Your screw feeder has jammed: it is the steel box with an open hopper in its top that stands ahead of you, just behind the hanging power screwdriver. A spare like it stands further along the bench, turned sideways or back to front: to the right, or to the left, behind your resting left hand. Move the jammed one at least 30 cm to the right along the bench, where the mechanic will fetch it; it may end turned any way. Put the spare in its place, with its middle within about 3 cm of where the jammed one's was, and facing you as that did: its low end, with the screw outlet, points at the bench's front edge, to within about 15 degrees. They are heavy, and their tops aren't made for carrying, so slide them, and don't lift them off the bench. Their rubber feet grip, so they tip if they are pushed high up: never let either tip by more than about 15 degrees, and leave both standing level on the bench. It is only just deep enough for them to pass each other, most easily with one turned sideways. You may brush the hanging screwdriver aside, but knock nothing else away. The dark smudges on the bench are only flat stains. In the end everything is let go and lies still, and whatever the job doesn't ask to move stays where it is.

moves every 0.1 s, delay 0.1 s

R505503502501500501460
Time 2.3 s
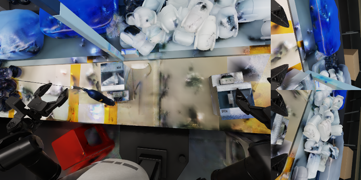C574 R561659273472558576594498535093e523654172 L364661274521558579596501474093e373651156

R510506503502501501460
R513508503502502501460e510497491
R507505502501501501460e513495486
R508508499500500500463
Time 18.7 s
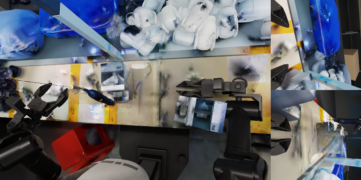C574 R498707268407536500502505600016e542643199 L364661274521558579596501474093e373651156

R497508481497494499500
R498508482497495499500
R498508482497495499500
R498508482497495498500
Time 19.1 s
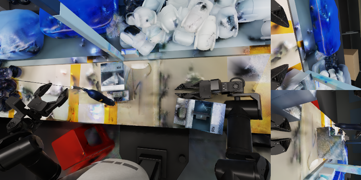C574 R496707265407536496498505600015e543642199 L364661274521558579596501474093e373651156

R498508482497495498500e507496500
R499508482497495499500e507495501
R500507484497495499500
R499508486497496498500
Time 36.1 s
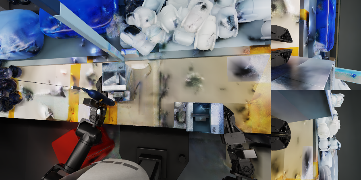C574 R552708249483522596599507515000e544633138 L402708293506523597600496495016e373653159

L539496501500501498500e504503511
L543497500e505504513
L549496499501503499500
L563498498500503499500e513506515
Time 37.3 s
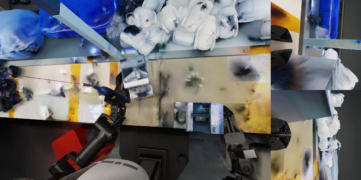C574 R552708249483522596599507515000e544633138 L431708295503528596600494499017e381656170

L528501502496501499500
L537499501496503498500e508502516
L540498498496503498500e505501518
L541498499497504498500
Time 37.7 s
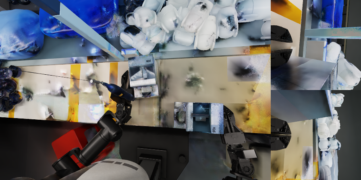C574 R552708249483522596599507515000e544633138 L437709297500534594600494502016e384657174

L540499501497504498500
L540499500496504498500
L551503501494504498500e518500525
L559498502495506496500e518499528
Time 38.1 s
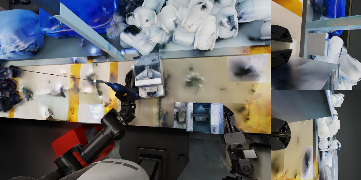C574 R552708249483522596599507515000e544633138 L441711297500537593600495503017e385657177

L569494502495508496500e523499527
L576493503495509496500e527498530
L576491505497510496500e527498531
L500500500500500500500
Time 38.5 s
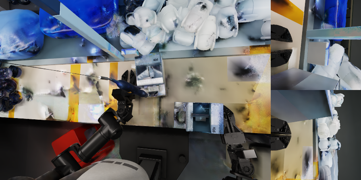C574 R552708249483522596599507515000e544633138 L440710299498538592600494505019e383657178

L500500500500500500500
L526500503498503498500
L511496504
hold
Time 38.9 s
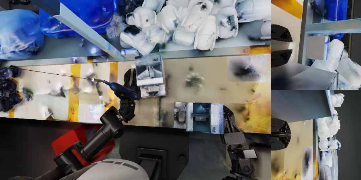C574 R552708249483522596599507515000e544633138 L438710299497539592600495505019e385657179

hold
hold
hold
hold
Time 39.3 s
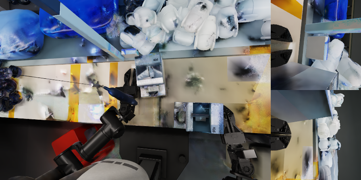C574 R552708249483522596599507515000e544633138 L438710299497539592600495505019e385657179

hold
hold
hold
L504499500
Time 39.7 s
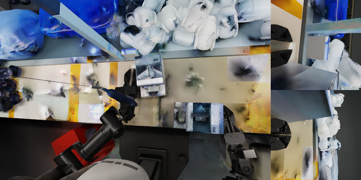C574 R552708249483522596599507515000e544633138 L438710299497539592600495505019e385657179

L508500501501502499500
L512500503501503498500
L512500505500503499500e496499514
L514498506500502498500e497499518
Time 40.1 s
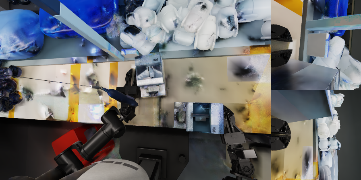C574 R552708249483522596599507515000e544633138 L442711300501539592600493502019e385657181

L514496507502502499500
L520494504501503499500
L528491504500505499500e506499514
L535491504499507498500e503498517
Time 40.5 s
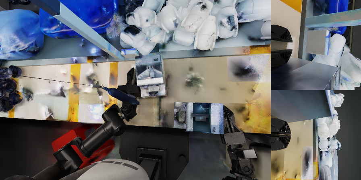C574 R552708249483522596599507515000e544633138 L442711301501539592600494502017e384656185

L548494508498511498500e507497525
L549492508499513498500
L567496509497517498500e513496531
L557490508497511497500e513495529
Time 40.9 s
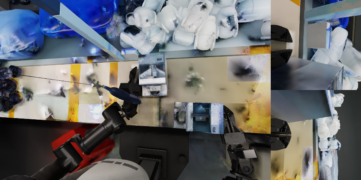C574 R552708249483522596599507515000e544633138 L454712304511543590599493492016e385656190

L541493501497507498500
L538495498497504498500
L541493494497503497500
L543494493496503497500
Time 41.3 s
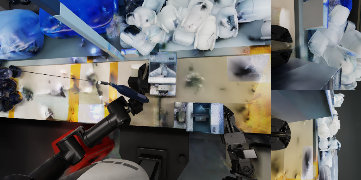C574 R552708249483522596599507515000e544633138 L462711306513546588599494488016e389654197

L549496492495502497500e526494516
L560490493497504495500e530493518
L560490491498506497500
L574493488497507495500e537492518
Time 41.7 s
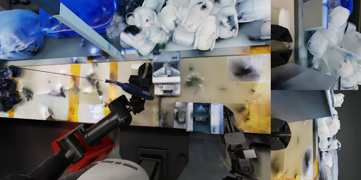C574 R552708249483522596599507515000e544633138 L464712307509549587600496493018e390654199

L500500500500500500500
L500500500500500500500
L500496500
L492500501
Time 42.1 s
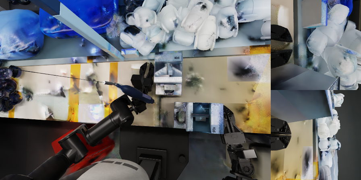C574 R552708249483522596599507515000e544633138 L461712307508548587600496493018e392654199

hold
hold
hold
hold
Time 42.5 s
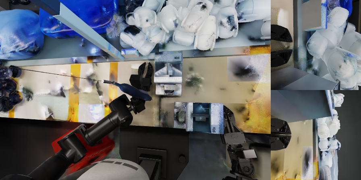C574 R552708249483522596599507515000e544633138 L460712307507548588600496493018e391654199

hold
hold
L504498494499502499500
L508498488499503497500
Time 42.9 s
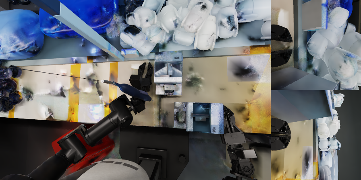C574 R552708249483522596599507515000e544633138 L460711306508548587600496493018e390654198

L511499484499505496500
L514500480498506496500e486500498
L512501489498504498500e493498505
L511500499
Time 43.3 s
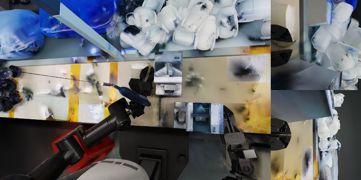C574 R552708249483522596599507515000e544633138 L464712301515550585599490488018e388654197

L511499504
L513500503
L514499504
L518495501e508496512
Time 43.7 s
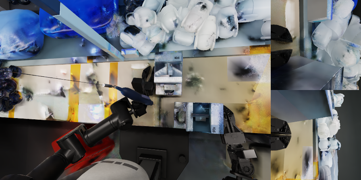C574 R552708249483522596599507515000e544633138 L466713302514550585599492488017e390653199

L524493499500503498500e508496513
L529492497501505498500
L531492496501504498500
L534492494500504498500
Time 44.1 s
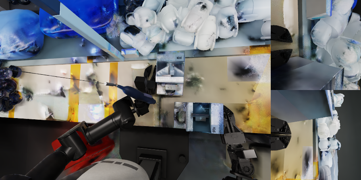C574 R552708249483522596599507515000e544633138 L470712303514550585599493489016e392652203

L536492493500503497500
L534492493500502497500e517495509
L540493493500503497500e522494512
L538492494501504498500
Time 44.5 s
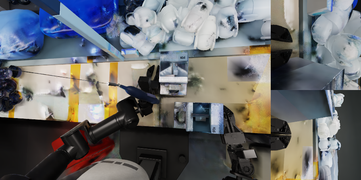C574 R552708249483522596599507515000e544633138 L476712302513551585599492489017e397651205

L526494497501502498500
L524495497
L522494495500503498500
L521492494501503499500
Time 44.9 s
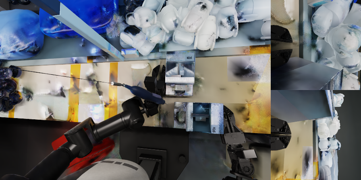C574 R552708249483522596599507515000e544633138 L480712303513550585599492490016e401650208

L521493493501503498500
L523492494501504499500
L529493495501504498500e509481533
L530492496502505499500e509482529
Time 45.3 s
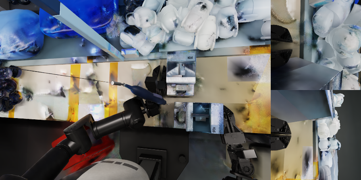C574 R552708249483522596599507515000e544633138 L480713302511552585599488494017e401648212

L527492498504507502500e509487520
L527496493502506501500e510490514
L522491496503506502500
L520490495503506502500e505494508
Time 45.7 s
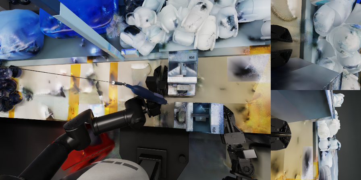C574 R552708249483522596599507515000e544633138 L481712302511551585599491492017e401645216

L500500500500500500500
L500500500500500500500
L502499500
L502499500
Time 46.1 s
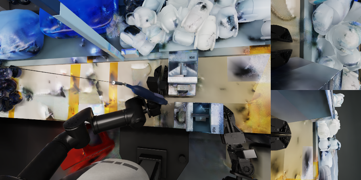C574 R552708249483522596599507515000e544633138 L482712302511551585599492492017e401644217

L502499500
L502499500
L502499500
L502499500
L502499500
L502499500
L502499500
hold
L493493500501502499500
L484488500501503499500
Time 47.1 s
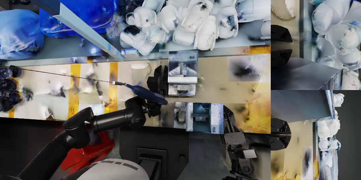C574 R552708249483522596599507515000e544633138 L482712302512551585599492491017e400644218

L470489502501503499500
L462492504501503499500
L467496504
L467498501
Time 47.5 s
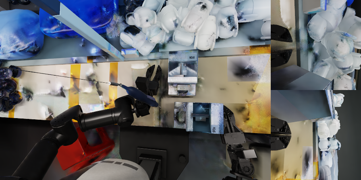C574 R552708249483522596599507515000e544633138 L470707302518549585598490485018e384644219

L465499497500499500500
L459502497500497501500e467502486
L472503497e479504487
L472503496499496499500
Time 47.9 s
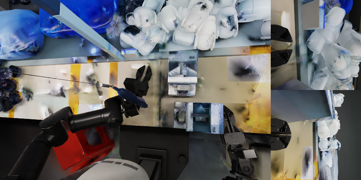C574 R552708249483522596599507515000e544633138 L458707301516549586599491487018e373643217

L466500496500495499500
L458502496499494501500
L472502497499496501500
L474501494500496500500e485501486
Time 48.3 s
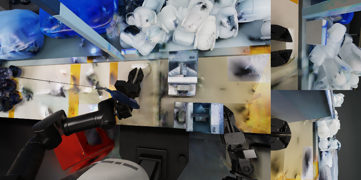C574 R552708249483522596599507515000e544633138 L446707299512549586599491492018e365643212

L468501488500494500500e481502481
L459504485499493500500
L473502491499496500500
L472502495
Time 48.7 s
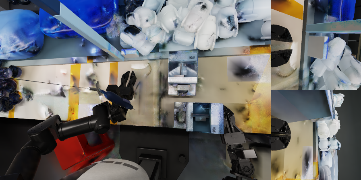C574 R552708249483522596599507515000e544633138 L435707294507549587599490498018e358642207

L466501497
L457503497
L471502498e483495487
L471501498e483494486
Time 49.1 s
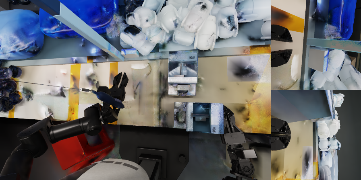C574 R552708249483522596599507515000e544633138 L424707293506549587600490498018e349639204

L466501498500500500500
L456502500
L470502499
L472500494500503501500
